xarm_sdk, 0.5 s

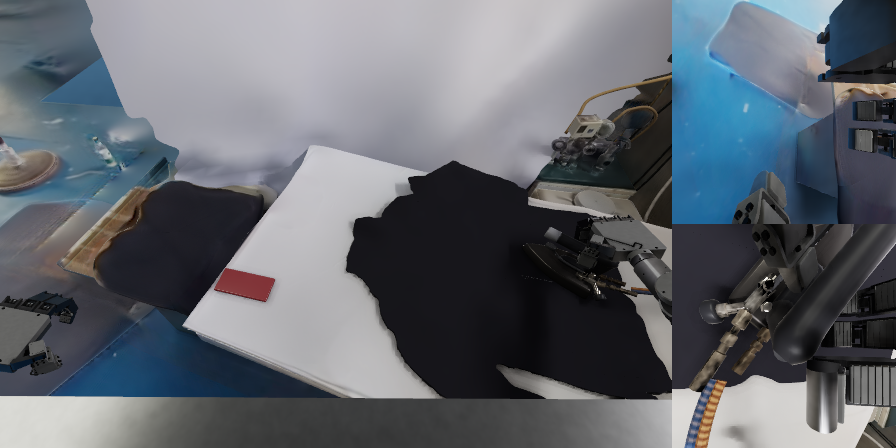R 532 -652 85, 0 1 -100, -80 61 1, 21, tips -60 -77 126, -66 -110 132, -37 -113 120, -6 -90 63. L 310 624 70, -8 12 -99, 91 41 -2, 86, tips -59 65 140, -76 159 130, -55 188 129, -11 105 32. Base. Camera 58 -1 775, 64 0 -76, 0 -100 0
right.set_servo_cartesian([532.5, -652.1, 85.5, 179.6, 0.6, -127.3])
right.set_gripper_position(146)
right.move_thumb(-60.3, -77.1, 126.0)
right.move_index(-66.3, -109.5, 132.3)
right.move_middle(-36.6, -112.8, 120.0)
right.move_ring(-5.6, -89.7, 63.0)
left.set_servo_cartesian([310.0, 623.9, 70.2, -178.9, -8.1, 114.1])
left.set_gripper_position(564)
left.move_thumb(-58.6, 65.3, 140.0)
left.move_index(-75.6, 158.9, 130.1)
left.move_middle(-55.2, 187.6, 129.3)
left.move_ring(-11.1, 104.7, 32.0)
base.move(0.0, 0.0, 0.0)

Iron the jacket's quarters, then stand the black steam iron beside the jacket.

right.set_servo_cartesian([556.9, -658.8, 85.3, 179.6, 0.6, -127.3])
right.set_gripper_position(0)
right.move_thumb(-60.5, -77.2, 126.2)
right.move_index(-66.3, -109.6, 132.3)
right.move_middle(-36.8, -113.2, 120.3)
right.move_ring(-5.6, -89.6, 62.9)
left.set_servo_cartesian([309.9, 623.8, 70.1, -178.9, -8.1, 114.2])
left.set_gripper_position(571)
left.move_thumb(-58.4, 66.0, 139.5)
left.move_index(-75.5, 158.6, 130.1)
left.move_middle(-54.8, 186.9, 129.4)
left.move_ring(-11.0, 104.7, 32.3)
